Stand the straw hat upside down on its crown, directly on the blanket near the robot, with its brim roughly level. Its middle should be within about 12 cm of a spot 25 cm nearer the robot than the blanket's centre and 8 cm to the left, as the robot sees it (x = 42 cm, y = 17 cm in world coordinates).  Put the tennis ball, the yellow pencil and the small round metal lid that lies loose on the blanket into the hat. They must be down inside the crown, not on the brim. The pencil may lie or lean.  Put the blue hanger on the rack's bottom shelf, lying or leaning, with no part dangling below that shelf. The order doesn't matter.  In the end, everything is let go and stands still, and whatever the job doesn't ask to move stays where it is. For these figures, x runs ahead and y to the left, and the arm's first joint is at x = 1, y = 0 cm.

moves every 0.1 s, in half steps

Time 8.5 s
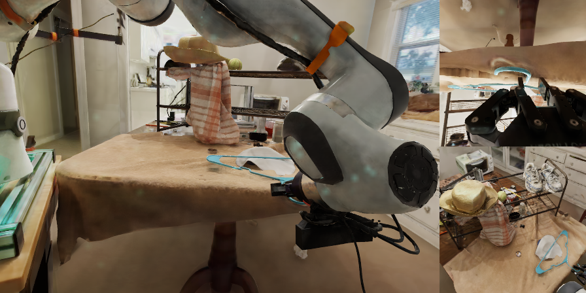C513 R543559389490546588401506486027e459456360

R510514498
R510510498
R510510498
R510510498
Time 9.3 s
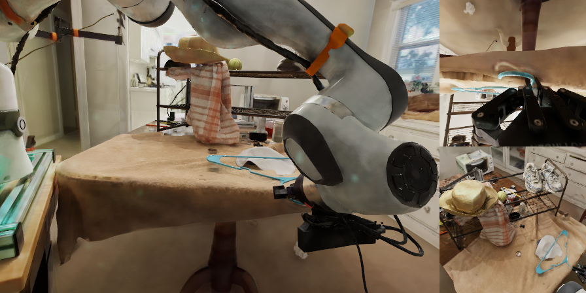C513 R545560389492547588401507487006e459457359

R497502501500500500493e499498493
R497502501500500500494
R496502500499500502494
R493502501
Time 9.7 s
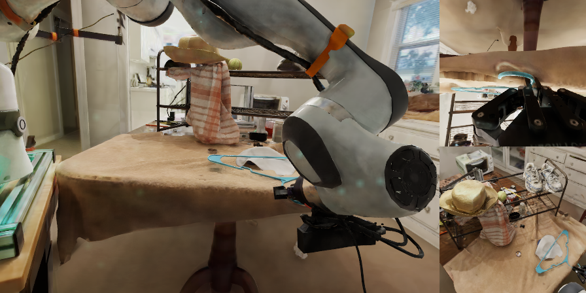C513 R545560389493546588401508489006e459457359

R493502501
R493502501
R493502501
R493502501
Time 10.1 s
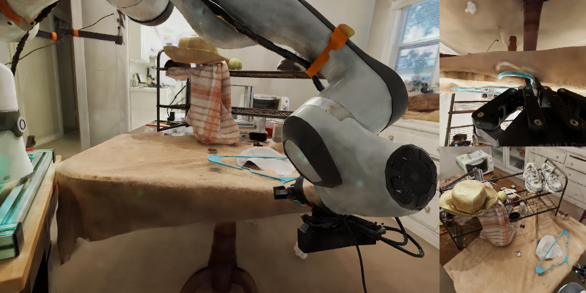C513 R545560389493547588401508488006e459457359

R493502501
R493502501
R493502501
R493502501
R493502501
R493502501
R493502501
R493478501
R493454501
R493408506
R492364512
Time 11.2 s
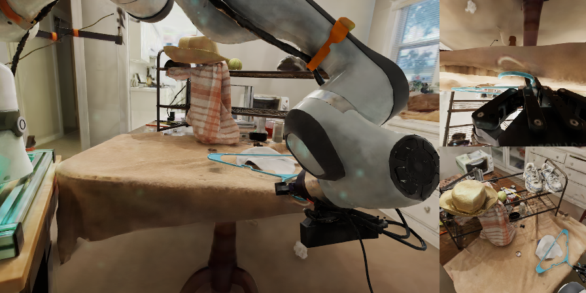C513 R546556389493547588401509487006e459453359

R485342537492502503494
R475336565489504504494
R464352594483504503494
R457370610479508503494
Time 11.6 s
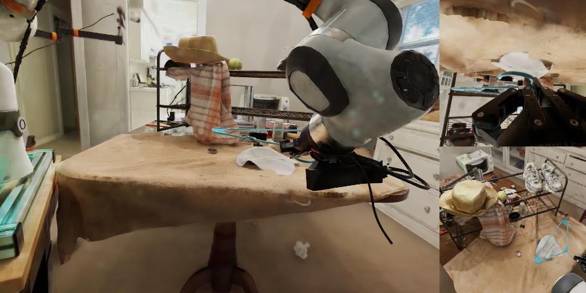C513 R548535399494551586401510487006e454437365

R452384616477508503494
R449390613477510503494
R449392607479512502494
R453390599479512502494
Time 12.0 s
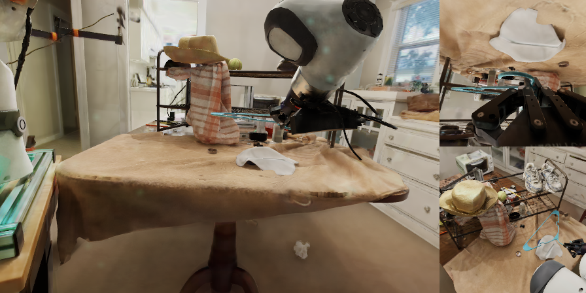C513 R545521420496560580401510488006e445420377

R460420559486512502494
R466448522489510504494
R475474488496508505494
R481490474498508505494
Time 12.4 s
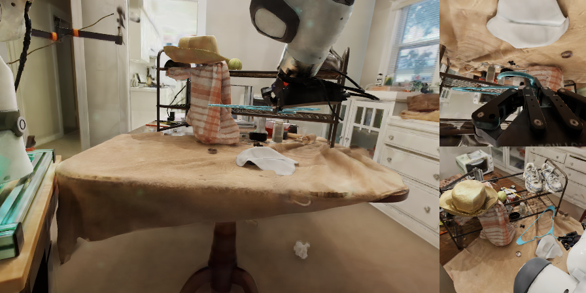C513 R541513428498564577401510489006e438412381

R488494473500508504494
R491490481500506504494
R493484490
R496482500
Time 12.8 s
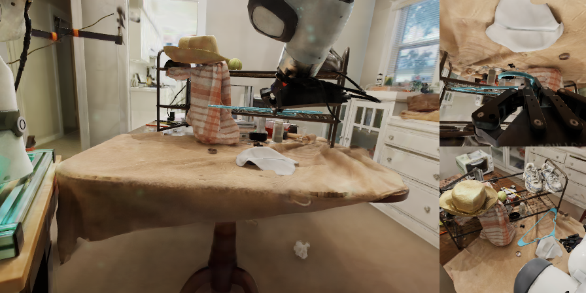C513 R540514424499565576401508491006e438412380

R496486505
R496492505
R498498505
hold
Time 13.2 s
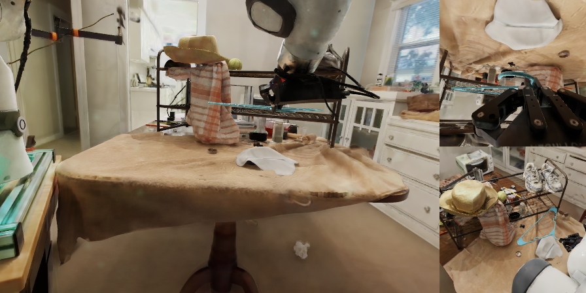C513 R540512425499565576401508492006e437410381

hold
hold
hold
R504502500
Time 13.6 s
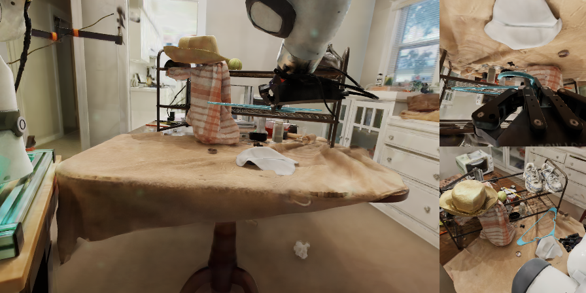C513 R539512425498565576401508492006e437410381

R504502500
R504502500
R504504502
R504504500
R504504500
R504504500
R504502500
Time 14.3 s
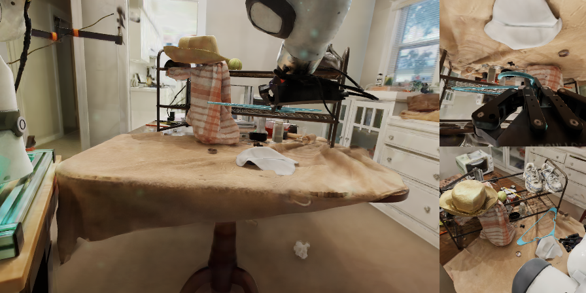C513 R539512425498564577401507492006e437411381

R504502500
R504500500
R504500500
hold
hold
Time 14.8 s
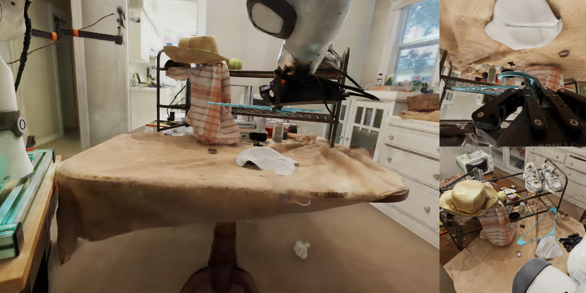C513 R540512425499564577401508492006e437411381

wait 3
R511500518
R523500537
R538500561500502500494
R548502579
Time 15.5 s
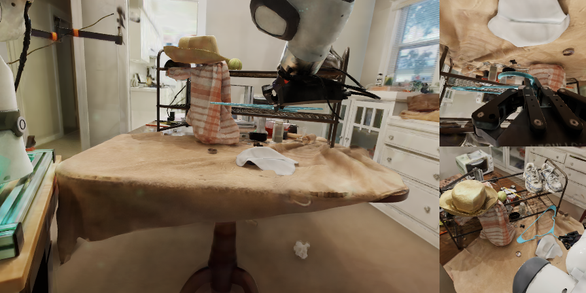C513 R543511430498563577401509491006e439413382

R555506587
R561508587497506501494
R567510585497508501494
R568508583497510501494
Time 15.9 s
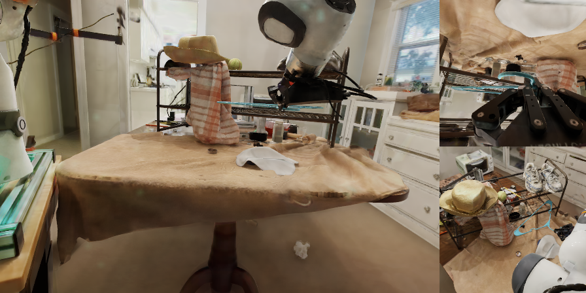C513 R549512442498563578401509490006e443418386

R569508584497510501494
R571506585497510501494
R571506585497510501494
R570506589497512501494
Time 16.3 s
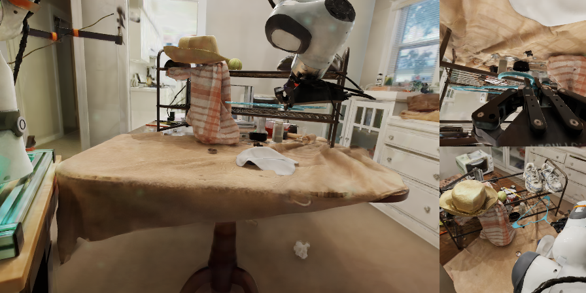C513 R557512454499563578401509492006e447426391

R567508590497512501494
R561508587497514501494
R553506592497516501494
R542506596498520499494
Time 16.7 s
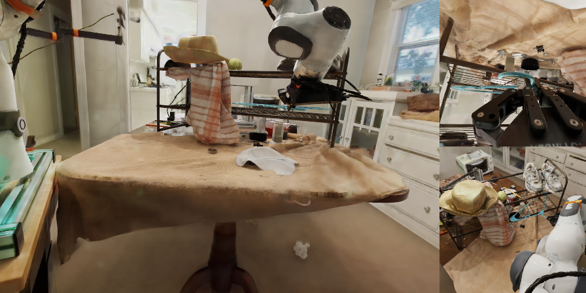C513 R563513467502564577400509495006e450433396

R534504590498522499494
R520502592498524499494
R511502593499528502494
R506500579499526502494
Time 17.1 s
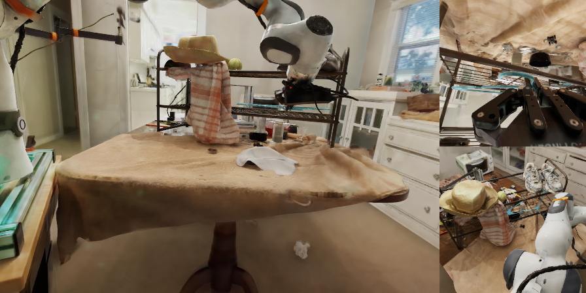C513 R564514481509564577401509504006e449436402

R497500580499528502494
R491502582499530502494
R488502569499528502494
R484504563497528501494
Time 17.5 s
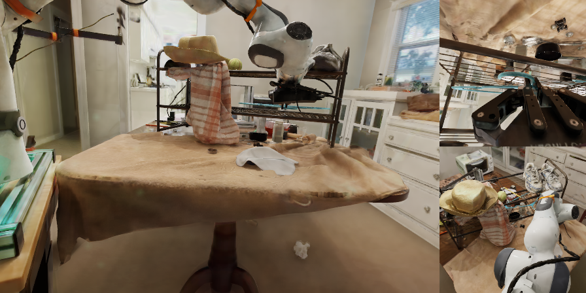C513 R563514494517563576401509514006e446436409

R484504554497526501494
R486502544499524502494
R488500536499520502494
R490500526499518502494
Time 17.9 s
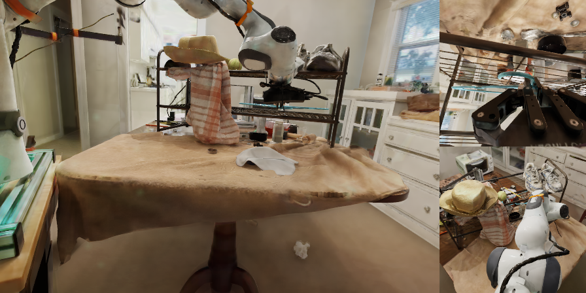C513 R561514502523563574403509522006e443436413

R496498514499516502494
R496504509497514503494
R497508507495512502494
R496510509495512502494
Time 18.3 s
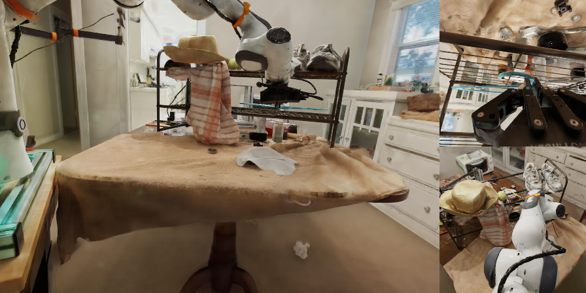C513 R560515505524564573404509525006e442436415

R497512507493512501494
R499510508493512501494
R499510506491512500494
R501508503491510500494
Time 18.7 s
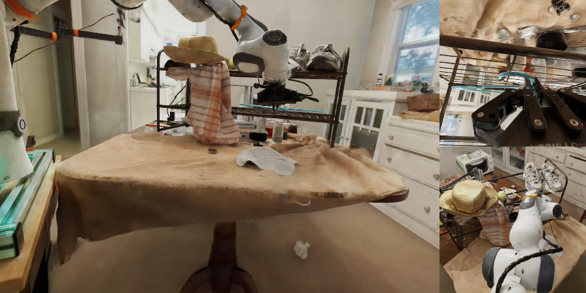C513 R559516507525564572404508527006e442437416

R502506501492508499494
R505504498492508499526
R507502494494508499526
R508500493494508499525
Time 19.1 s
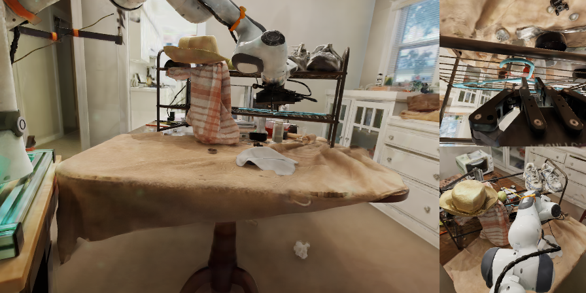C513 R559517508526565572404507528020e441437417

R508500493494508499517
R507500494495506498508
R503500497495504498500
hold
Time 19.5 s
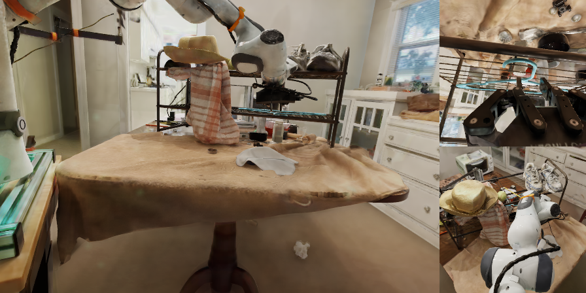C513 R559517507528566570405509530032e441437417

hold
hold
hold
hold
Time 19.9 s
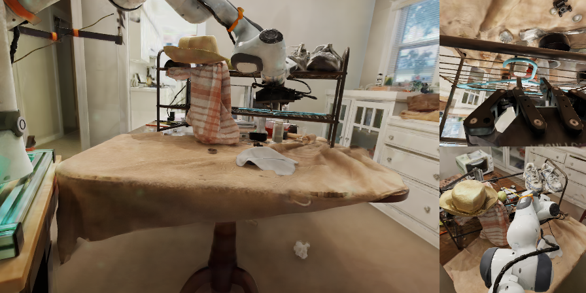C513 R560517507529567569405510530032e441437417

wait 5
R492486483
R485468469
R473438439
R457412415
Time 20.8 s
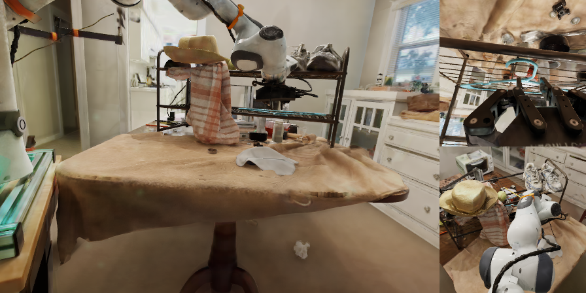C513 R560514503529567568405510531032e440433416

R441412403504492500500
R426426403507486499500
R414442408509482500500
R409458415511480500500
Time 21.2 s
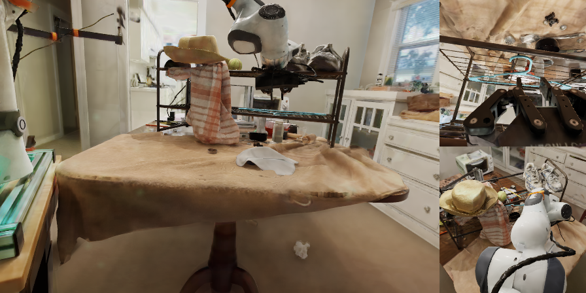C513 R554505489528567569405510528032e435419408

R406464422513478499500
R406466427514478498500
R407462429515478496500
R409458430515476496500
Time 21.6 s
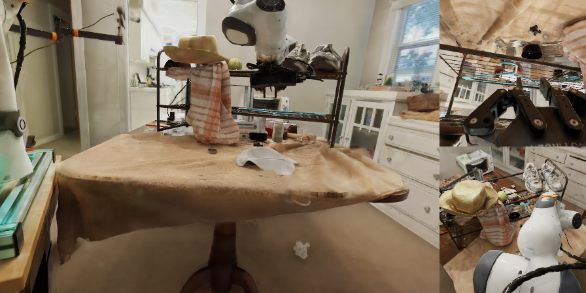C513 R544503477521565573402509520032e430410400

R408454432516476494500
R406446440517474492500
R405440448518474490500
R403436456518472489500
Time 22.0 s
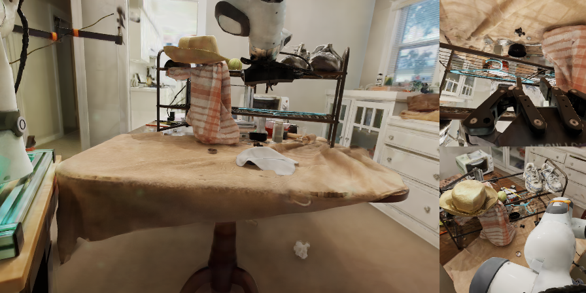C513 R533499467513561578401510509032e424403392

R390420467520466485500
R378406473522460481500
R370392491522456477500
R369386504521454474500
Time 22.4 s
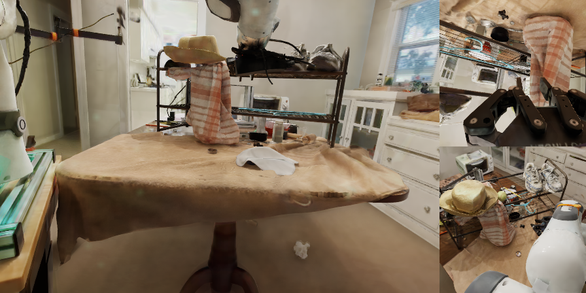C513 R518488464502553585402517491032e415396386

R369382517521454474500
R371382527520454472500
R376384532520454472504
R377388534520454472500
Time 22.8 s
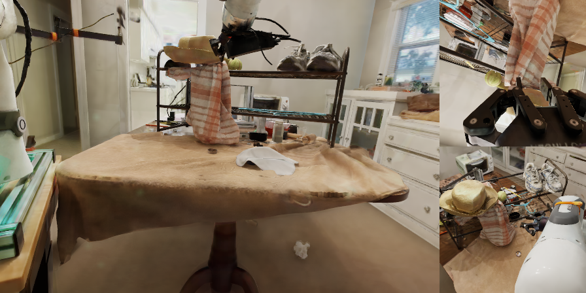C513 R501472469488546588408529472035e405392381

R377396543520452472500
R377402549517452473500
R389424555516458474500
R401440558514462478500
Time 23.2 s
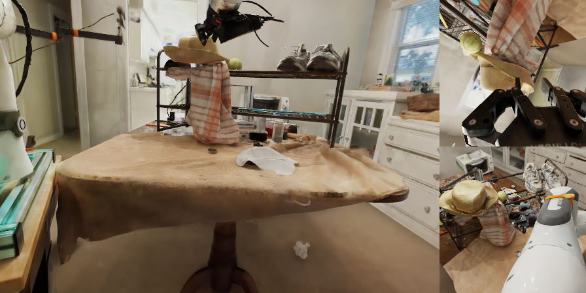C513 R485460476473542587420541455036e398389379

R412454559514466480500
R419468562512468483500
R425474565511468485500
R431476565509470484500
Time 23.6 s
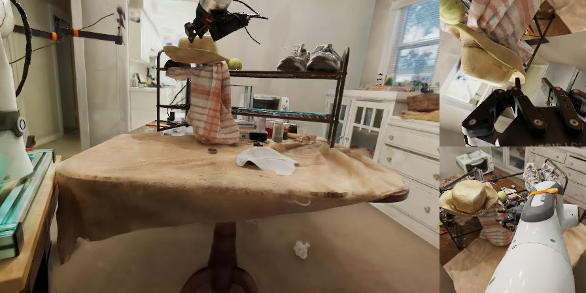C513 R472457486463541583430547446036e396389380

R451478550508476486500
R462478544509480489500
R473480540509482491500
R476480538509482491500
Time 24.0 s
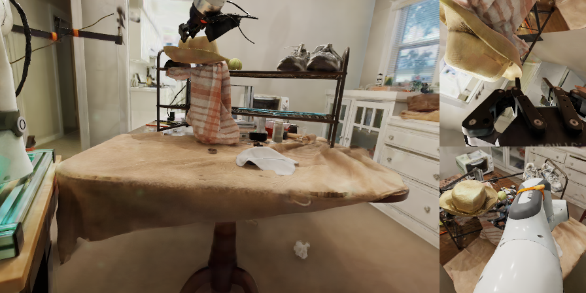C513 R465456491458542581436550441036e395389382

R479482537508484493500
R484484535508484493500
R489486530508486493500
R490486526507488494500
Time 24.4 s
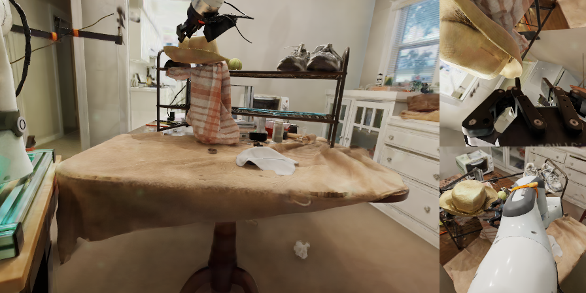C513 R462455495455542579440551439036e396389383

R490486526507488494500
R490484526507488494500
R490484526507488494500
R495484522509490495500
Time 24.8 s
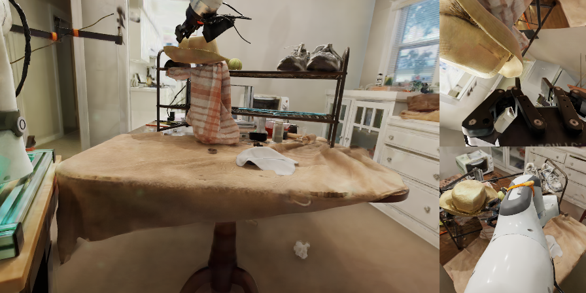C513 R460455497454542578442552437036e396389383

R499486517509492495500
R503486512508492497500
R504484511508492497500
R504484511508494497500
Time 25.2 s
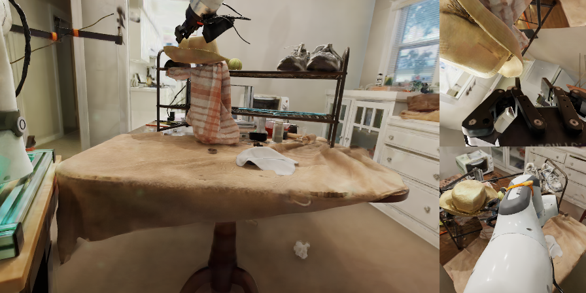C513 R460455498453542578443552437036e396390384

R504484511506494496500
R504486511506494496500
R503490508
R502494505
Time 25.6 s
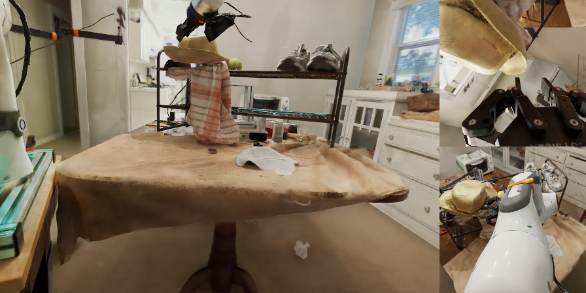C513 R460454499452541577446555437036e397390384

hold
hold
hold
hold
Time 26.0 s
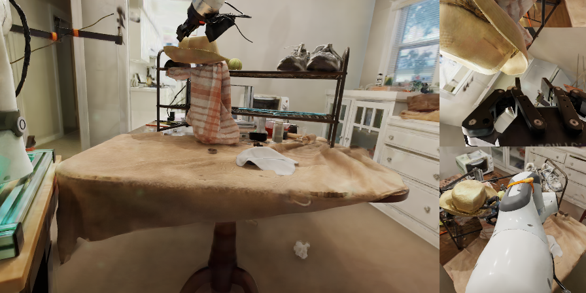C513 R460454499451541577446555437036e398390385

hold
hold
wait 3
R494506508
R489512519
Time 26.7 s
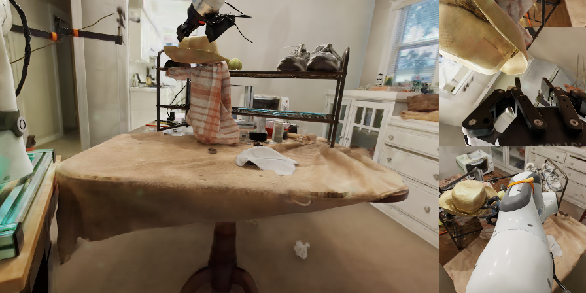C513 R460454499451541577446555436036e398390385

R481524537499502502500
R475536550
R482538545
R485540544
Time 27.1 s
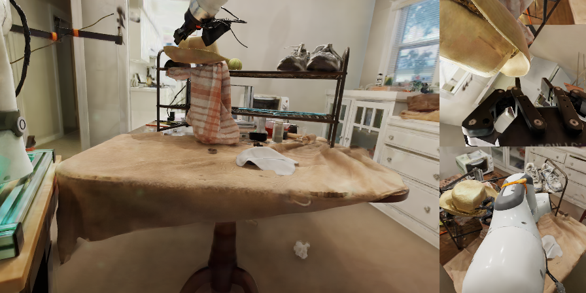C513 R456456505450540577446554436036e399391387

R486538540
R490536537499506497500
R490532533499506497500
R494530528
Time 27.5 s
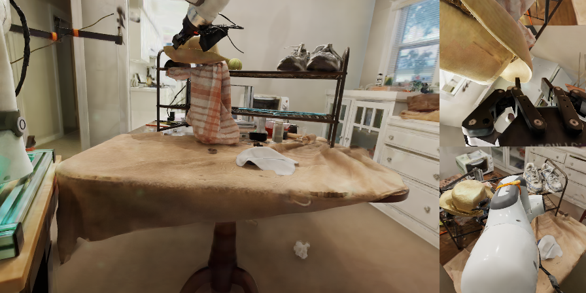C513 R454460509450540577445554436036e400391388

R496528523
R499526522
R500526520
R499524522
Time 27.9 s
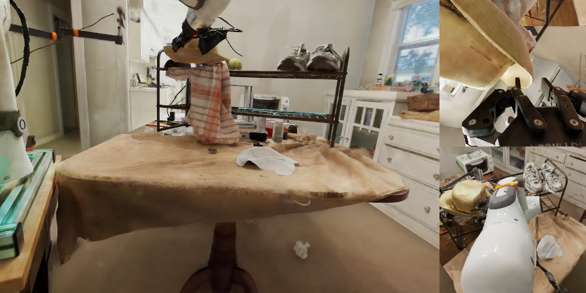C513 R454462511450540577445554436036e401392390

R499524522
R500522520
R502518516
R502516514
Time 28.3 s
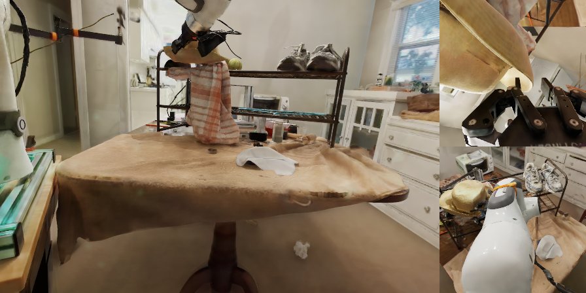C513 R453464513450540577445554436036e402392390

R503512512
R504512511
R504510511
R504510511499504497463
R500510509501504498463
